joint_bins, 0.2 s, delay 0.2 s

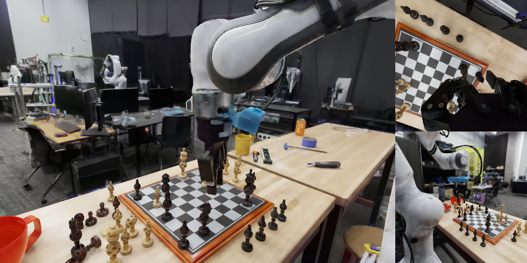R joints 9 -28 12 -147 5 115 -8, 344 134 177, -8 -6 -100, -42 91 -2, 43. Camera 50 477 420, 70 -67 -25, -68 -73 4

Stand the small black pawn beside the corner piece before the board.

129 137 129 120 126 145 130 128
